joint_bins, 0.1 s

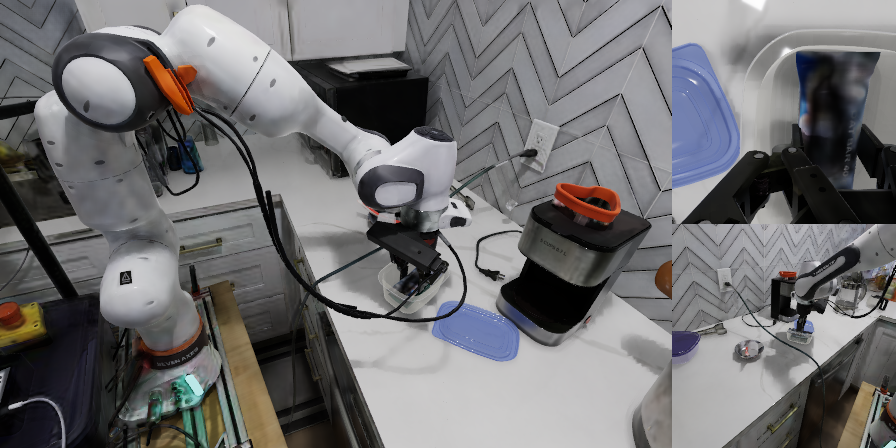R joints -8 0 -9 -129 1 131 -37, 501 -156 44, 0 -1 -100, -30 95 0, 44. Camera 116 -560 583, 36 74 -58, 89 -45 -2

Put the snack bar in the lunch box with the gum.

128 128 128 128 128 129 128 27
